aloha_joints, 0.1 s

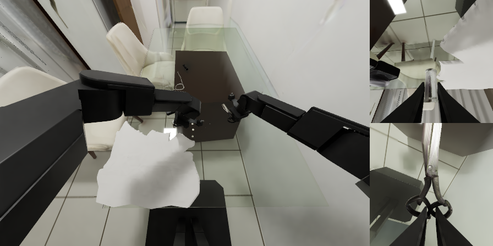R joints -42 36 64 -72 -57 -8 72, 575 -258 54, 2 0 -100, 40 -92 1, 13. L joints 64 -8 -106 66 57 -27 -89, 529 75 77, 6 50 -87, -99 12 1, 20. Torso joints 20. Base. Camera 220 25 609, 51 0 -86, 1 -100 0
[1.111, -0.140, -1.856, 1.157, 0.994, -0.470, -1.555, 0.20, -0.731, 0.624, 1.113, -1.249, -1.000, -0.139, 1.264, 0.13, 0.020, 0.000, 0.000, 0.000]

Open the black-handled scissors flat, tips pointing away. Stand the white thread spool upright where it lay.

[1.113, -0.108, -1.917, 1.131, 1.014, -0.453, -1.556, 0.08, -0.714, 0.629, 1.113, -1.252, -1.000, -0.148, 1.252, 0.00, 0.020, 0.000, 0.000, 0.000]
